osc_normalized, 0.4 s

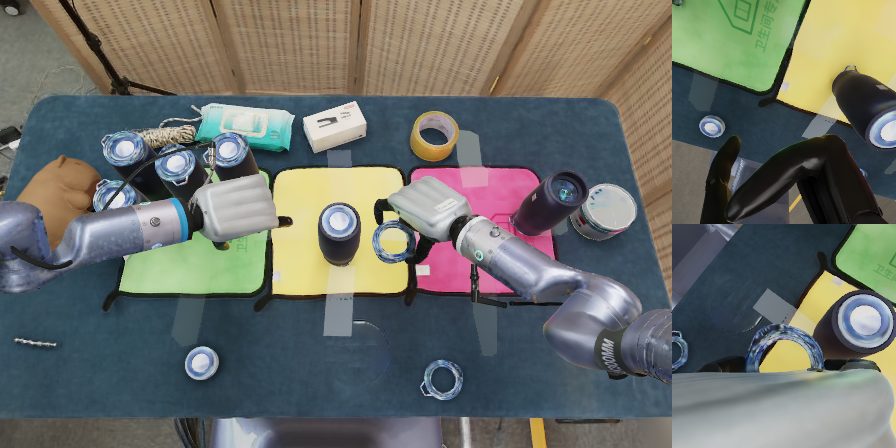R 453 -109 208, -28 37 -88, 81 58 -1, 68, tips -10 88 128, -20 143 143, -27 81 91, -40 84 74, -56 80 64. L 454 117 220, -19 -8 -98, 39 -92 0, 86, tips 21 76 136, 33 148 144, 34 79 85, 49 83 74, 61 81 59. Camera 229 -18 865, 35 1 -94, 3 -100 0

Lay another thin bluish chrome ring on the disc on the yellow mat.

[0.065, 0.000, 0.006, 0.000, 0.000, 0.000, -0.08, 0.000, 0.000, 0.000, 0.000, 0.000, 0.000, 0.000, 0.000, 0.000, 0.000, 0.000, 0.000, 0.000, 0.000, 0.000, 0.000, 0.000, 0.000, 0.000, 0.000, 0.000, -0.85, 0.000, 0.000, 0.000, 0.000, 0.000, 0.000, 0.000, 0.000, 0.000, 0.000, 0.000, 0.000, 0.000, 0.000, 0.000]
